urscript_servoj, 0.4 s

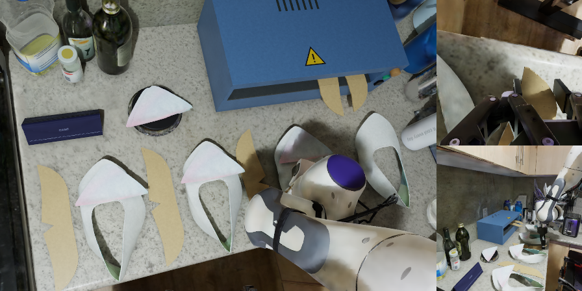R joints -9 14 -11 -148 0 154 -42, 370 -144 38, -16 1 -99, -36 93 7, 41. Camera 301 203 953, 27 -23 -94, -6 -97 22
servoj([-0.1630, 0.2525, -0.1833, -2.5868, -0.0064, 2.6830, -0.7321])
rq_move(136)

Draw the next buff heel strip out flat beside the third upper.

servoj([-0.1597, 0.3095, -0.1959, -2.5681, -0.0115, 2.7098, -0.7068])
rq_move(252)
